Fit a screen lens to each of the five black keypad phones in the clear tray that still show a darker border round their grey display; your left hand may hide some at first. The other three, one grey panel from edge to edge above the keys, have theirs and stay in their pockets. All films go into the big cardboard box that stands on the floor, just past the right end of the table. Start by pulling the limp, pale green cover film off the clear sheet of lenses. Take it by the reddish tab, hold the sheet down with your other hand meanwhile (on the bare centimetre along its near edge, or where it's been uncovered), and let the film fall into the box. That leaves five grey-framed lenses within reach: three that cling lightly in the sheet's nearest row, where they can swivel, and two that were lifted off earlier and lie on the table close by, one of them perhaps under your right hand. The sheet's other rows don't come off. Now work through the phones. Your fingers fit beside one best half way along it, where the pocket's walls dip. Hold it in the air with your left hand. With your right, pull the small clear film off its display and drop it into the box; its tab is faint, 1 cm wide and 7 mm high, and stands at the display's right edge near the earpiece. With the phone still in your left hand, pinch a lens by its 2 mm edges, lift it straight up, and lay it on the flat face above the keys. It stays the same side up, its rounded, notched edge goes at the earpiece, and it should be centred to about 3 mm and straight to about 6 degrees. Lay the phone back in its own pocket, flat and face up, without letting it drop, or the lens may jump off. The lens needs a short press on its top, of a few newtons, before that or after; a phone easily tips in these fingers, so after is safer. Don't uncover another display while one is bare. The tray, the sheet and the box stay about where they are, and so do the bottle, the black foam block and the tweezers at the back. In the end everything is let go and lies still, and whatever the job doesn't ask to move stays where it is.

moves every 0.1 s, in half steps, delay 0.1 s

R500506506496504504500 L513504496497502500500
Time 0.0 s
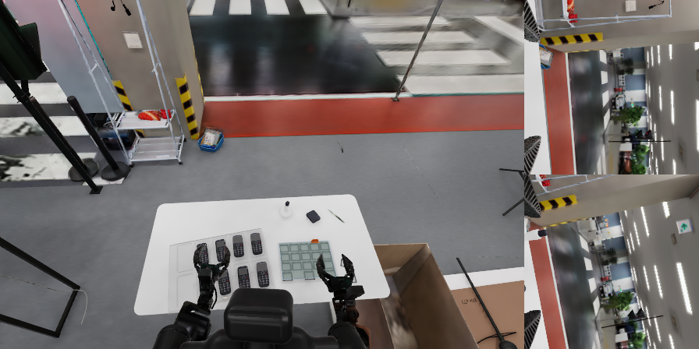C549 R576760371492492599597520509095e563750223 L448768384502502600600505498094e424757236

R500510508491506508500 L523510492496504501500
R495518518484512518484e528498501 L555522483490510504481e479494500
R496528528473518524484e536502510 L579534474483514505482e474494505
R483536535468518530471 L603536468479520506466
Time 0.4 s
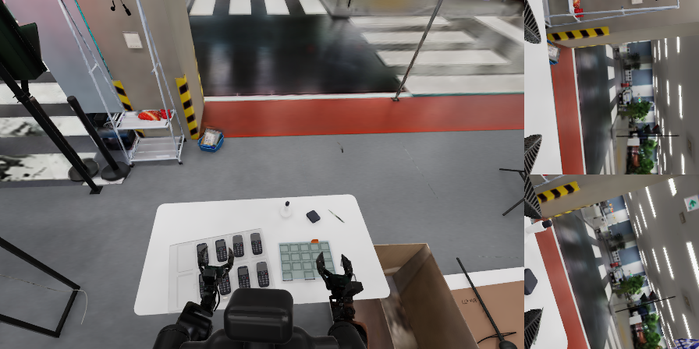C549 R577766374503507600594533495086e565751225 L457773381507510599599507492084e423757236

R487534542466524534477 L615536465477522508473
R490534545465526535470e498540569 L619536464477522508464
R490530545465526535479e506542587 L619538464477520505475
R489532548465524532472 L619536464477520505465
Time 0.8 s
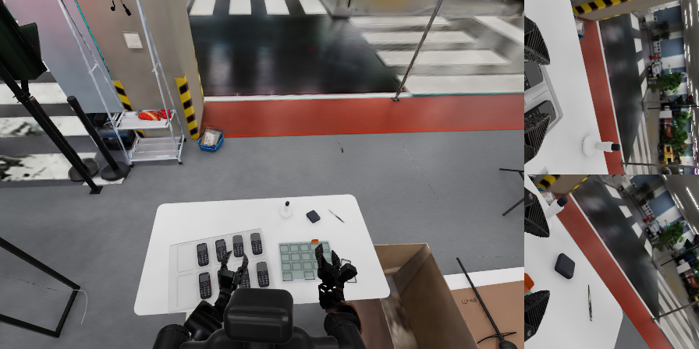C549 R576777381516538591579550465052e564757238 L480782374520529594597509476044e424758239

R491532549465526535480 L619536464476522506475e519518545
R496534549466528537487e489528624 L619534467479522506465e523520555
R496536549465528535495e503516625 L617534468480522508475
R494540549463528534500 L619540464476520506486
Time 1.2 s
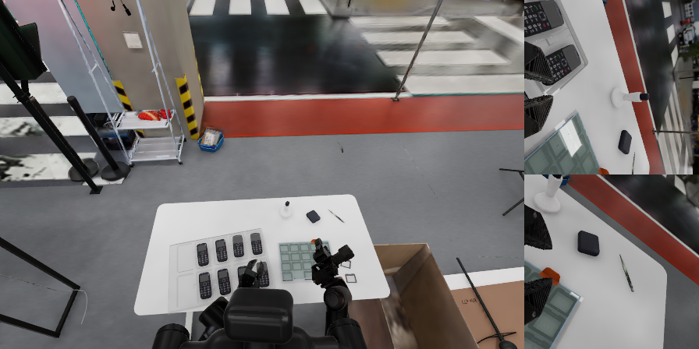C549 R575787389520567572554553435033e561762261 L504792366531546583591509461001e431762248

R492538551465526535500 L620538466476520506500
R491540549464528538500e502484623 L620538466477522505500e555512569
R496540549463530537500e506474622 L618540465479522506500e553508573
R494538546465524532500 L605538472481520509500
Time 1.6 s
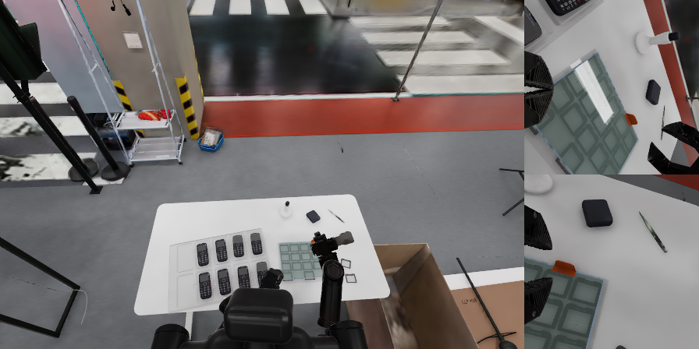C549 R573796398511588546525542413033e560761285 L528801358540562568584504446000e443764259

R493536542466522531500 L602534472480518508500
R496526531473518524500 L575526478484514504500
R493516522481514518500e628456542 L551518488490510504500
R497508508487508509500e632468517 L521512497496504504500e497496544
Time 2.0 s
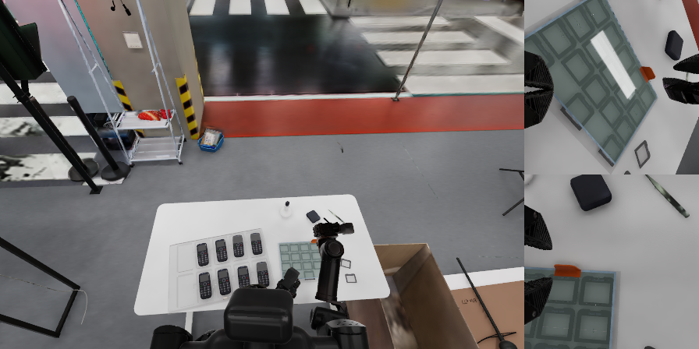C549 R570801406496595531505531405033e563754300 L545807352544571555578499438000e451764269

R519516488489502494500e579480503 L504500504
R505512490496498496500
R496502498
hold
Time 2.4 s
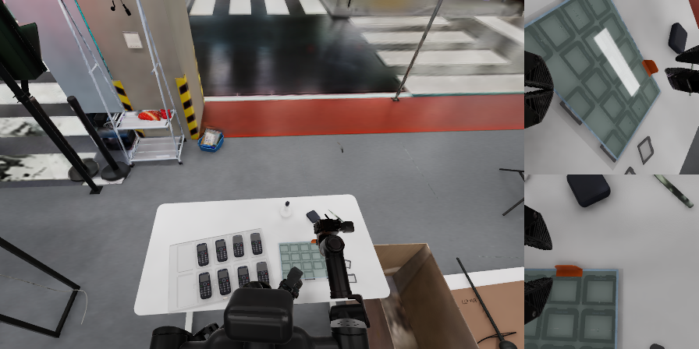C549 R572803404499596527505527404033e576751302 L545807353544571555578500438000e451764273

hold
R500504500 L501508501
R501510501 L503514500
R503524503499500499500 L506528500
R503534503497500497500e525488507 L508538500e484498521
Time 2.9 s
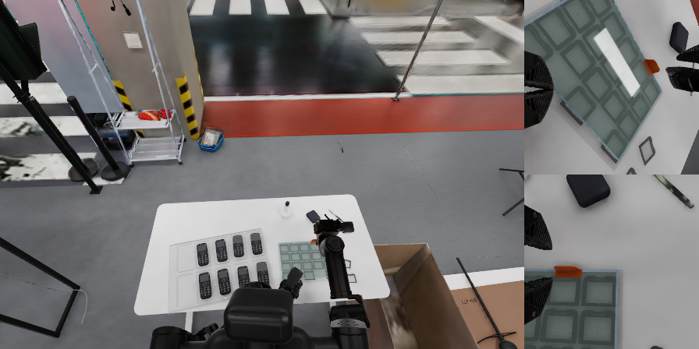C549 R573805405499596527505527404033e577751302 L546809353544571555578500438000e450763274

R503538503e527486508 L506540500e480498526
R510538502496498496500 L500534506
R503534500 L503522503
R503528503 L501516499
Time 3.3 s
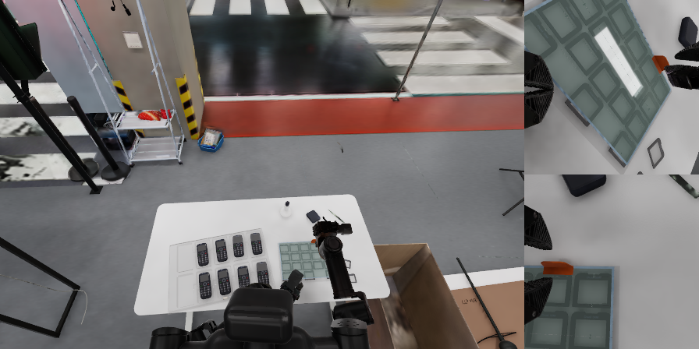C549 R574812406500597525506525403033e579750303 L547816353544571555578500437000e448763277

R500518503499500499500 L500510500e485496519
R497508500e515490508 L500506500e482496525
R496500501500500500467e515490505 L497506503
R506498500500500497467 L496506501
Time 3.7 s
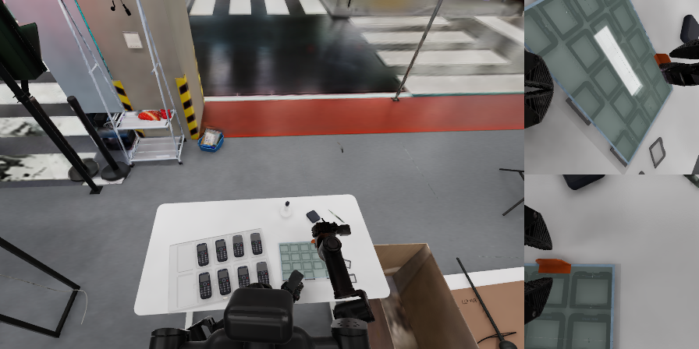C549 R574815406501597524506524403024e580749304 L548816353544570555578500437000e447763280

R500498503500500500477 L496506498
R500498503500500500495 L496506498
L496504498
L496504498
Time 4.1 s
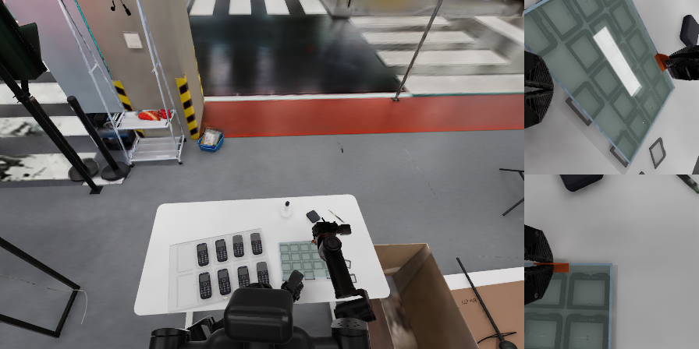C549 R574814406501597525506525403002e581748304 L548816353544570555578500437000e447763280

L497504500
R499486493506500500498 L497504500
R499472487514500501498 L497504500
R504450478524500502498 L499504499
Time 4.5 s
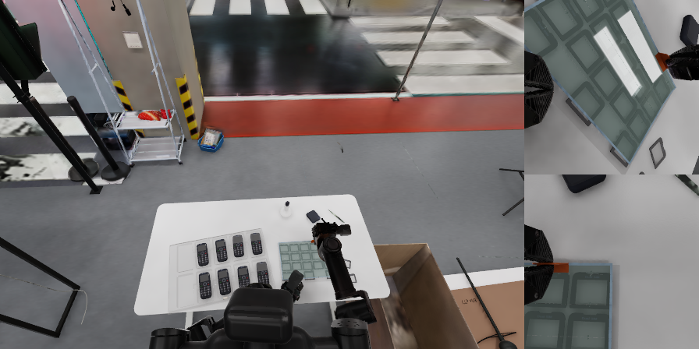C549 R573812405501596529506529404002e582750299 L548816353544570555578500437000e446763280

R506434471531500501498 L499504499e488496516
R506434459534500501498 Le485496522
R503438453534500501498e541510394
R507442445534500501498e540502390
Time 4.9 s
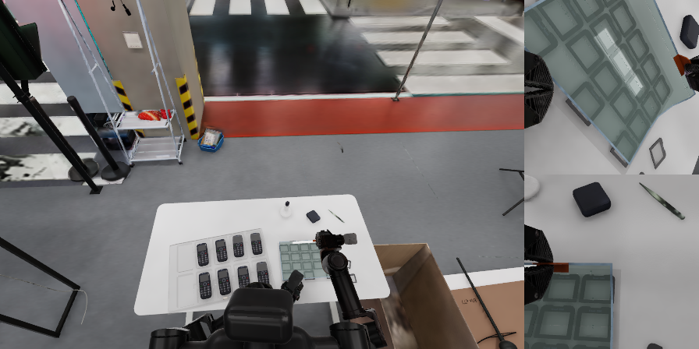C549 R574799398499586551506551414002e588754281 L548816353544570555578500437000e445762282

R505442444534500501498
R504448439532500503498
R506448438532500503498 Le486494523
R508452435531502501498 Le483492526
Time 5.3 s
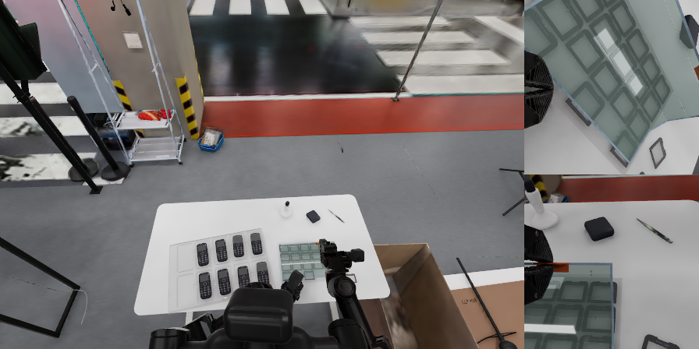C549 R574787388497570571505571430002e592753258 L548816353544570556578500438000e445762283

R507454434533502500498
R503454432531500501498
R504456431530500503498
R507452434530500503498
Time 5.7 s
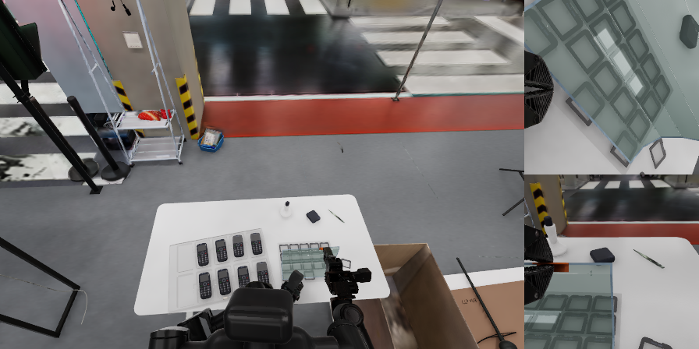C549 R575776375497550587504587450002e591747235 L548816353544570556578501437000e443761286

R508454435528500501498 Le488494519
R506446454523500501498 Le486492523
R504438466514502501498
R502440485510502499498 L499502499
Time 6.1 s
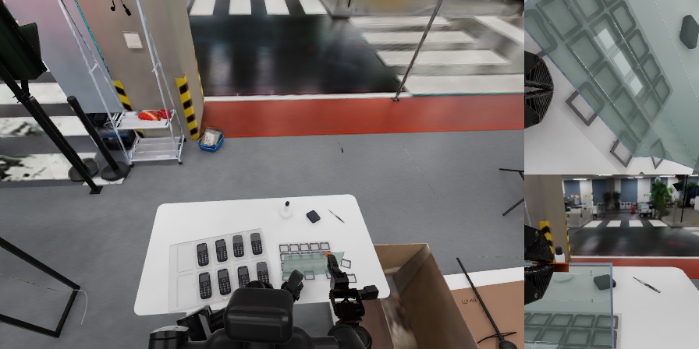C549 R576765365497535594503594465002e588738220 L548816353544570556578501437000e442760288

R502454493 L497502497
R503474497 L497504497
R503486500 L499504499e494496511
R503496500 L499502499e494496511
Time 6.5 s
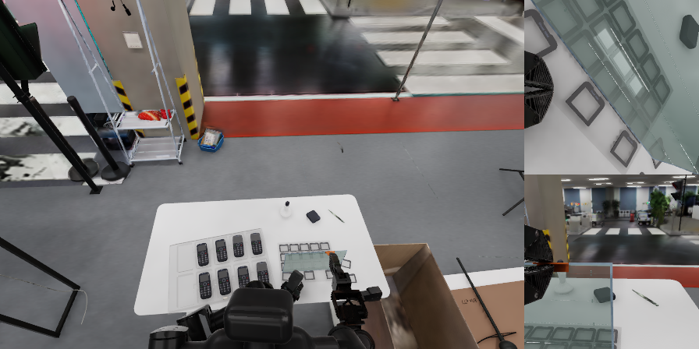C549 R575760364497533594503594467002e588736217 L548816353544570556578500438000e442760289

R503496500
R501494501 L499502499
R501494501 L499504499
R501496501 L499504499
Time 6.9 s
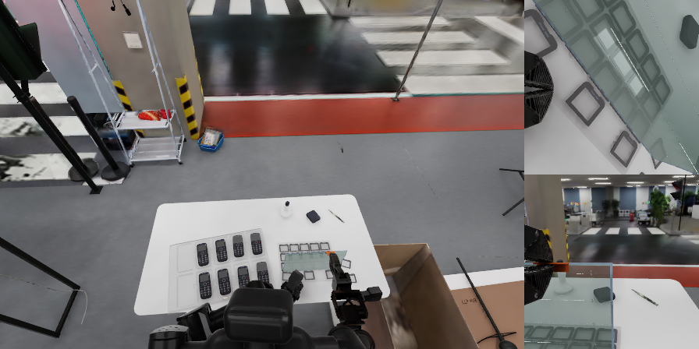C549 R576759364497533594503594467002e588736217 L548816353544570555578500437000e441760290

hold
L499502499
L499502499
L497502497
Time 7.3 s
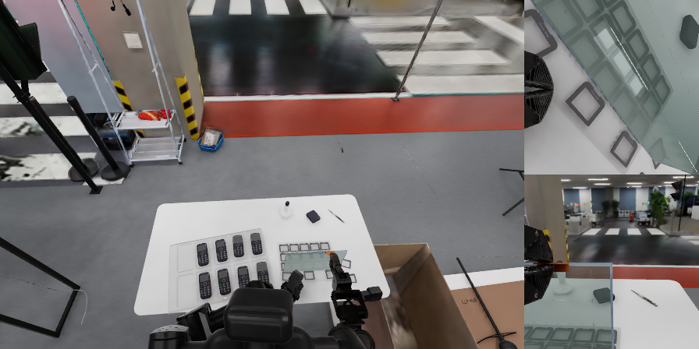C549 R576759365497533594503594467002e588736217 L548816354544570556578500437000e441760290

L499502499
L499502499
L499502499
L499504499
L499504499
L499502499
hold
R511500498501502501498 L496492496
R524500497501504501498 L495482494
R553506492496510501498 L489460491500498500500
R573506490496516501498 L488438490500496497500
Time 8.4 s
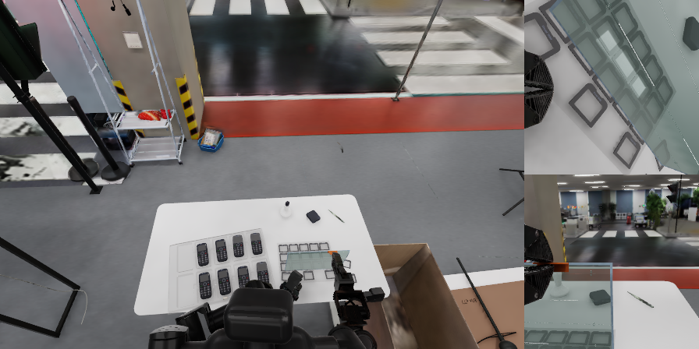C549 R581759364500533594500594467002e588735216 L544815352542572555578502438000e439760288

R605506488494524500498 L463444496502484493500
R625508486493528501498e510490496 L438462500503474494500e459506473
R638504485494530503498e515492502 L418480496499466496516e452506460
R638504485494530503498 L409482502500462494516
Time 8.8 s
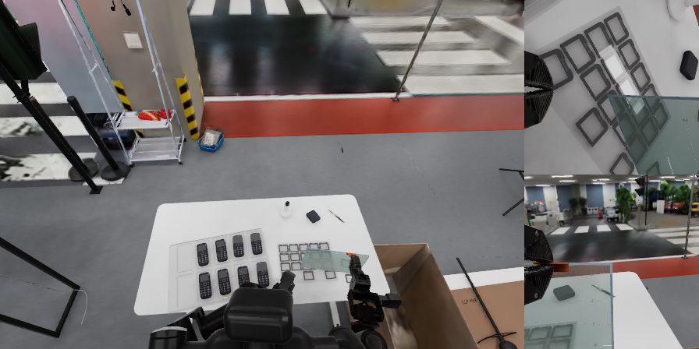C549 R605760361517537591491593464002e588735216 L531808352532571562588502452002e433761283

R641504485493532501498 L405488500500462494530
R641502485493532501498 L402490500500460494522
R639500486494530503498 L402488503500460494530
R641500488496530501498 L402490500499460496522
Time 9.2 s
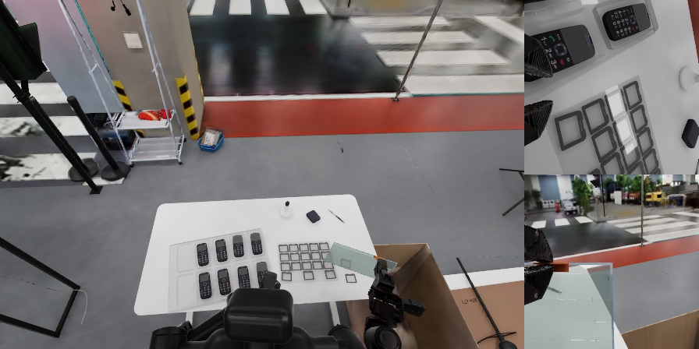C549 R634761358536542583481591463002e592736220 L509808352514571569598501479034e424762272

R641500488496530501498 L401488501500460497530
R639500486494530503498 L401490501502460496522
R642498486494532503498 L409490502502462496514e494498440
R641498488494532503498 L419492501499466496506e505500444
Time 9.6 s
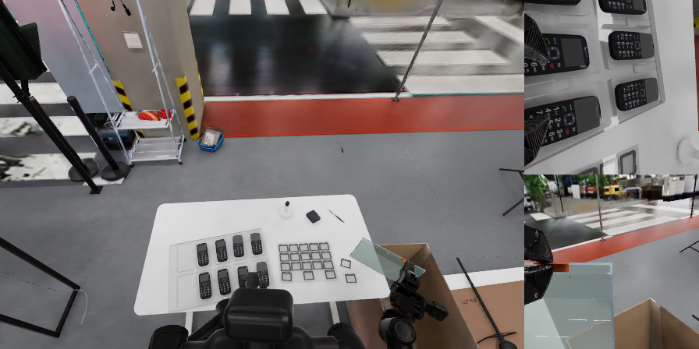C549 R663761354553546571471589464002e598738229 L487808353494570571600502506063e420761262

R638500488494530503498 L453492499500478494500
R638500488494530503499 L479490503502488496500
R634500486494530503499 L497492503502496496500
R627500487496528501499e537496572 L503490503e516504485
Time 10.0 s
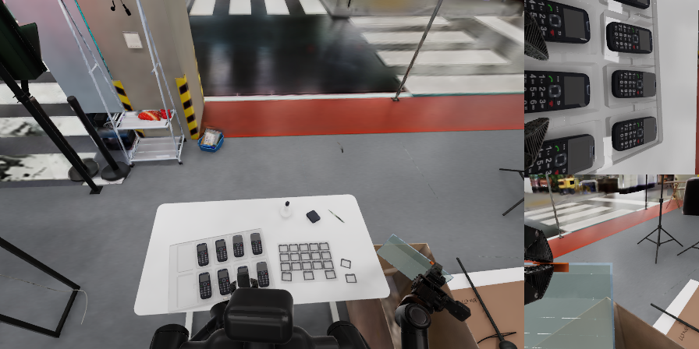C549 R691762351566550556461587468002e606738241 L479808353487570570599501516064e420761255

R601502492497522503499e527496562 L506490503e519504482
R577504495497518503498 L508492500499498496500
R547500498499510501498 L506490503
R524502500499504501498 L507490505
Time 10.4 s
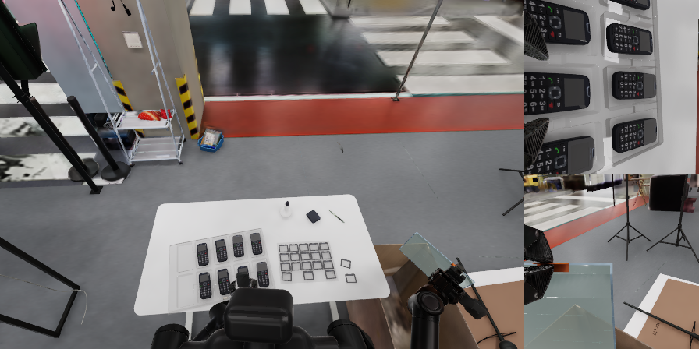C549 R708762349572552546456586472002e612737251 L479808352488571569599501516064e422761254

R510502499499502501518 L504492504
R503498500499500499518 L504494502e512502492
R500500500499500499515 L503496503e512502492
R499502501499500501507
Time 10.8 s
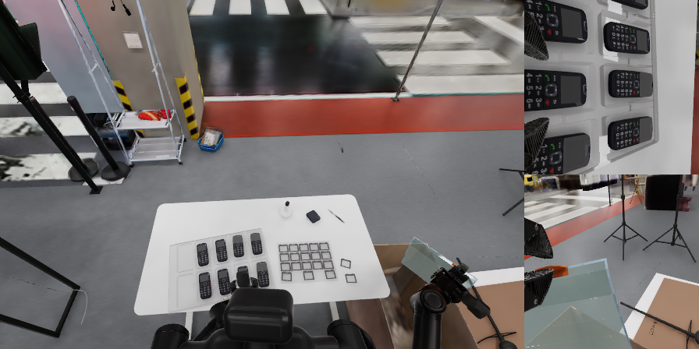C549 R709762349573552545456586473017e612736252 L480806353488570570599500517064e423761253

R499504501
hold
hold
hold
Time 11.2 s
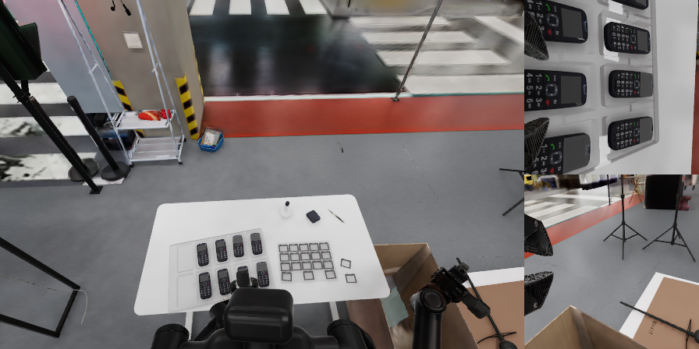C549 R709762349572552545455585472019e613736252 L480806353488571570599500517064e423761253

hold
hold
hold
hold
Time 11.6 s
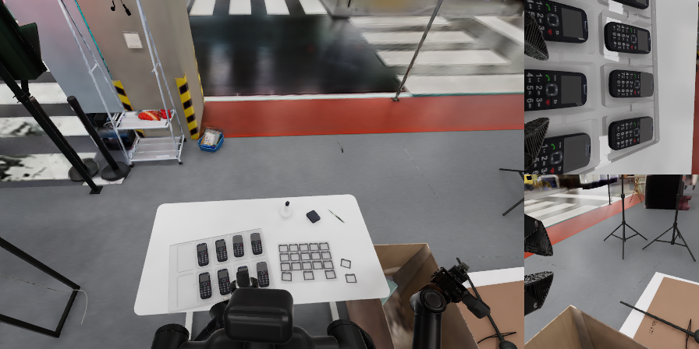C549 R709762349572553545455585472019e613736252 L480806353488571570599500517064e423761253

hold
hold
R486502502497494497500 L500506503
R470504503494490497500 L500512508
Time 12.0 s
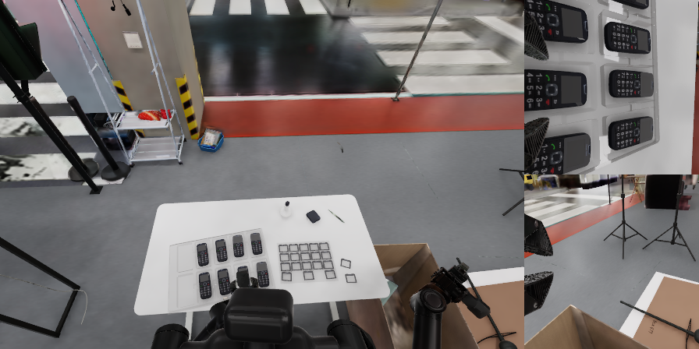C549 R708762350572552546456585471019e612736250 L480807353488571570599500516064e424761253

R436510501489480497500 L496526522
R409514505483470496500 L494532532
R385520505478462493500 L492534529
R371520507476458492500 L495530524
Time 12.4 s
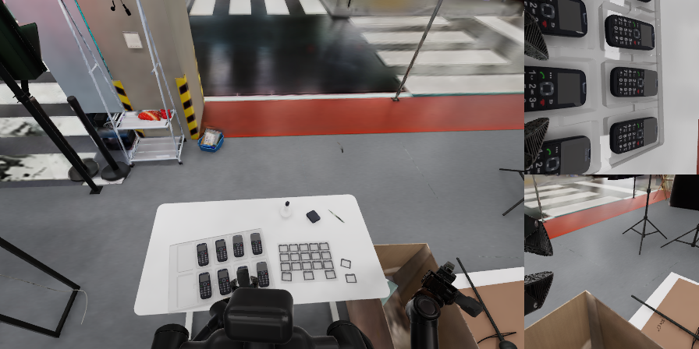C549 R691765352564556553467582453019e611734242 L480813358489571570599500516064e424762255

R362524507475456493500 L496522517
R364522505475456493500 L497516511
R364522505473456492500e495478462 L498508507
R364522505473456492500e500478473 L499506501
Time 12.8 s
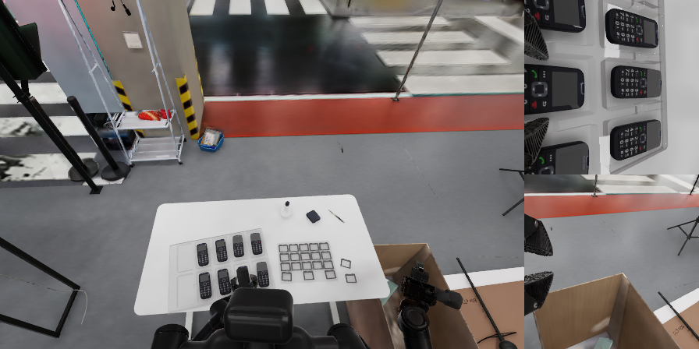C549 R662770354548564560490572431019e610728232 L479816360488570570599500517064e425762257

R362522507476456495500 L500504500500500500466
R362522507475456493500 L500502500500500500466
R361522508475456493500 L499502499500500500473
R359522510475454493500 L500502497500500500478e490498509
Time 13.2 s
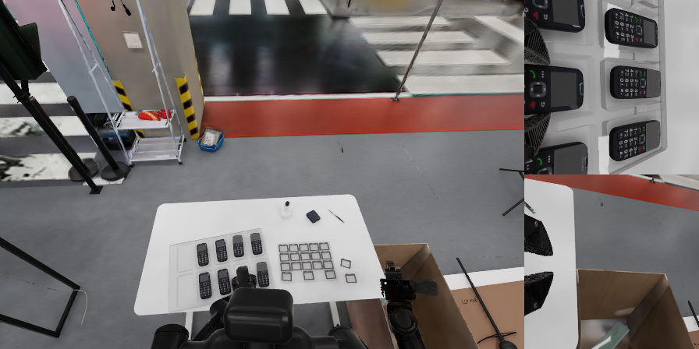C549 R634775355532574559517557420019e613723231 L479816360488570570599500517054e425762257

R362522510475454493500 L500502497500500500478e488498511
R362520510475454493500 L500502500499500501478
R359520510475454493500 L499494499
R359518512478454493500e540484591 L499486499
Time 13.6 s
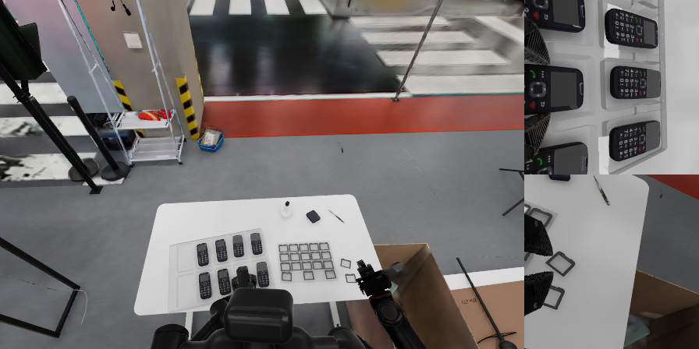C549 R606780357518583552546540421019e621717243 L479816360488571570599500517054e424762258

R359520512478454493500e539476614 L500466500
R359520512476456495500 L500448503
R362516512476454492500 L517448504504504499490
R368514513478454491500 L534456501504508499490
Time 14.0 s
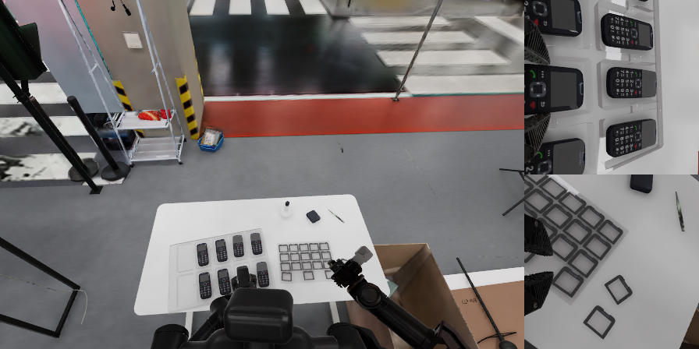C549 R577785358507591540570524433019e625716266 L480809359489571570599501516054e425762259

R356518515475452490500e437616609 L573470490501516499490
R336514525476448495500e412622626 L605478488501524499490
R333510531478448496500e420552655 L613486484501524499490
R349510527479452498500 L605488485501524499490e543508523
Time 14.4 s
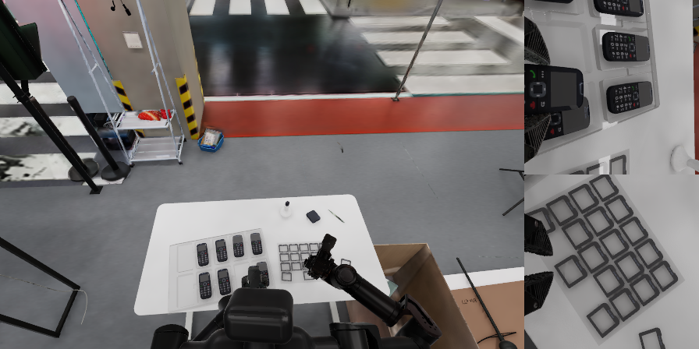C549 R548790359500598522590510457019e614727291 L498806356499571570600501501054e430763262

R370512521479454492500 L573490490501516499490
R369514520479456492500e404462647 L537492496501508499490
R394510521485464492500 L513494502
R417508519488472492500 L504494504
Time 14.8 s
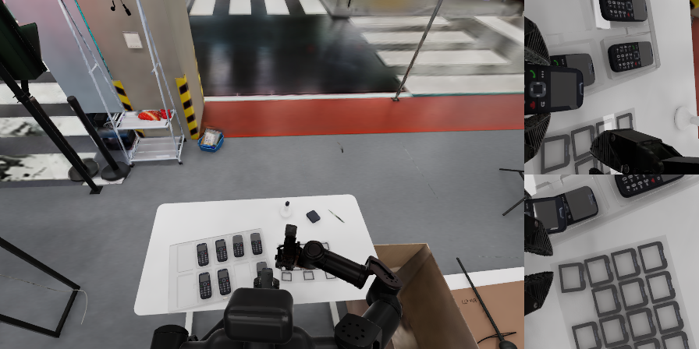C549 R522794361500600506599501486019e599723317 L508805354505571570600500493054e434764264

R451508509492484497500e448476550 L501494504
R474502507499492499500 L500496503
R495500507 L500496503
R494500500 L500496503e492498512
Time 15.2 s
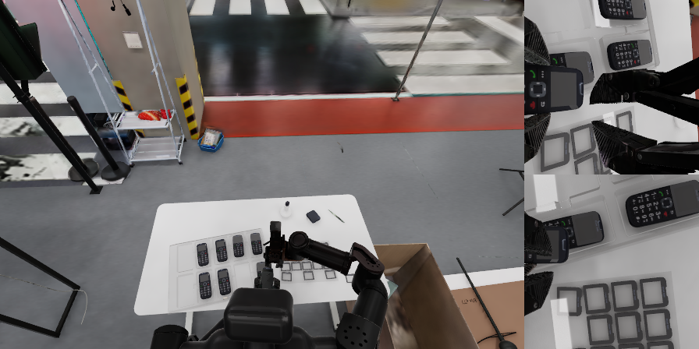C549 R515795362502600502600498494019e590721325 L509805355505571570600500493054e434764265

Le492498512
hold
hold
hold
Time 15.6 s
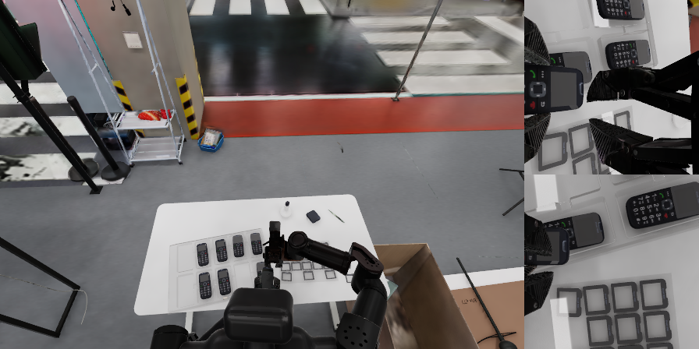C549 R515795362502600502600498494019e590721325 L508805355505570571600500493054e434764266

R497508497
R496518496
R498528491
R498532491e501480510
R499526493e501470516
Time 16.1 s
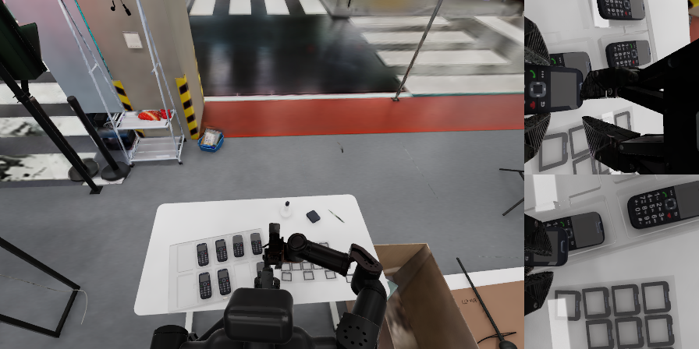C549 R513800360500600502600500494019e590721325 L508805355505571571600500493054e433764266

R508514503
R503506503
hold
R500500503499502501480e500478511
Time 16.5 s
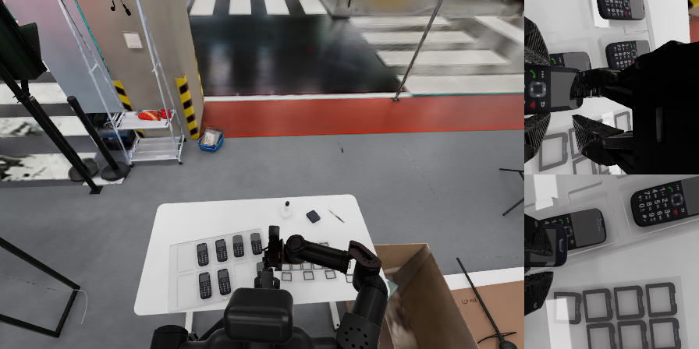C549 R515802361502600502600499494019e590718327 L508805355505571571600500493054e433764266

R500500503499500501480e501478510
R505498506501500499487
hold
hold
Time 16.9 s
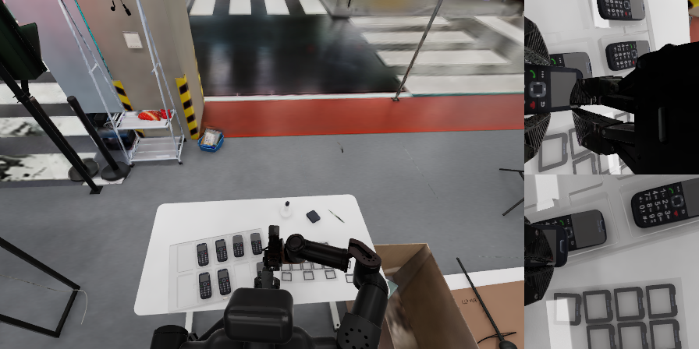C549 R514802361501600502600499494004e589716328 L508805355505571571600500493054e433764266

hold
R501494501
R500490503
R498478504
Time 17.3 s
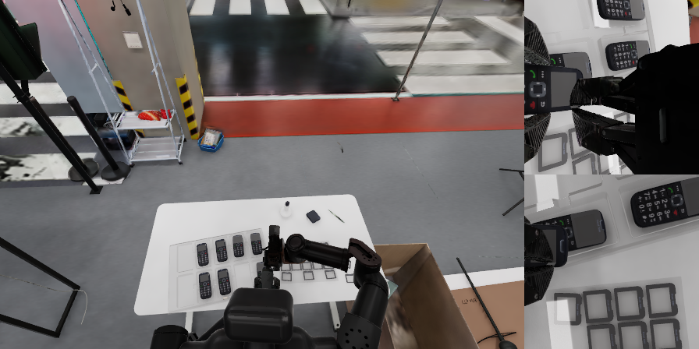C549 R514801361501600502600499494004e590714328 L508804355505570571600500493054e433764266

R496466504e501460516
R506466503e508452514
R521472502503498497497
R560488494503500494497
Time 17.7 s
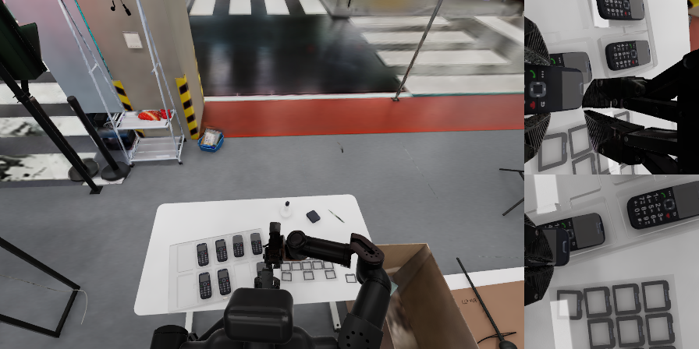C549 R517795362502600503600498493004e593709328 L508804355505570571600500493054e433764266

R588498487503502494497
R620506485503504492497
R628506483503502492497e577466445
R632506482503502492497e575464440
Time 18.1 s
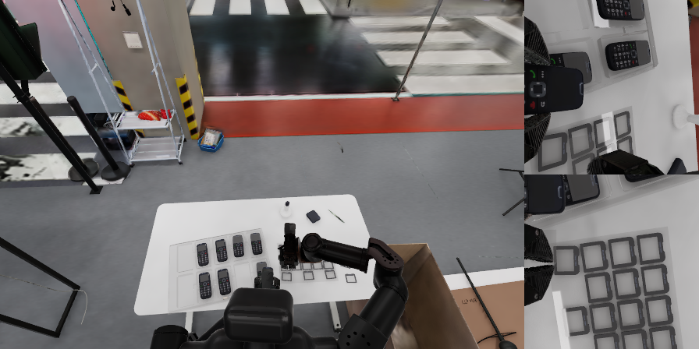C549 R540796361508600506599493490004e606705320 L508805355505570571600500493054e433764266

R632504484505502490497
R631506483503504492497
R632506482503504492497
R634506483503504492497
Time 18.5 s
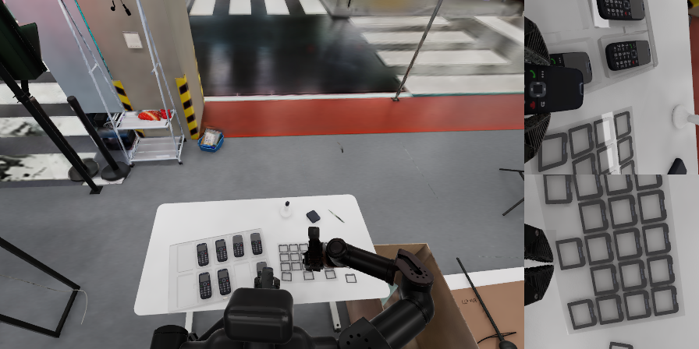C549 R569797359515598510598486487004e619699306 L508805355505570571600500493054e433764266

R631506483505504493497
R634506486505504493497
R634506483503504492497
R632506484503506492497
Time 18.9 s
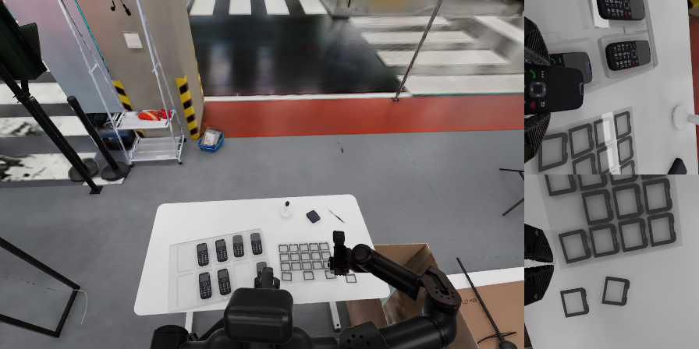C549 R597798356522597514597480485004e627695291 L508805355505571571600500493054e433764266

R632508484503506492497
R634508486505506490497
R632506484503504492497
R632506482503504492497
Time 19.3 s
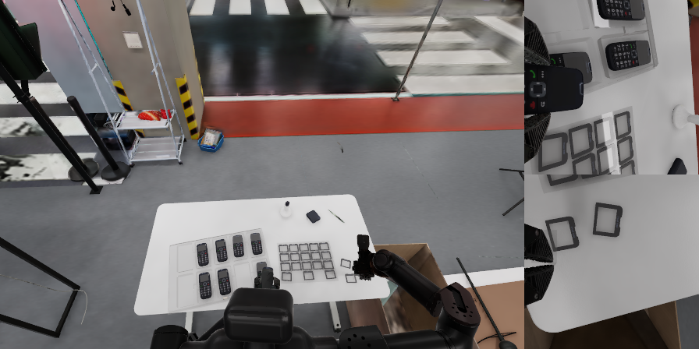C549 R625799354529594517595474481004e630692281 L508805355505571571600500493054e433764266

R635506485505506493497
R632508484505506493497
R634510483503506492497
R631510480503506492497
